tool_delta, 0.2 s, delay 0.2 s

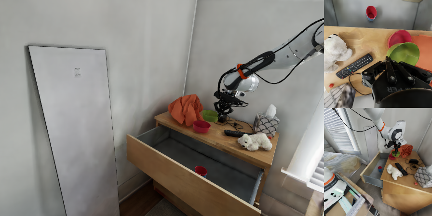R 405 384 947, -15 98 11, -76 -19 63, 3. Camera 504, 3 35 94, 100 -7 0

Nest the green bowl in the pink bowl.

R512510501499500502497
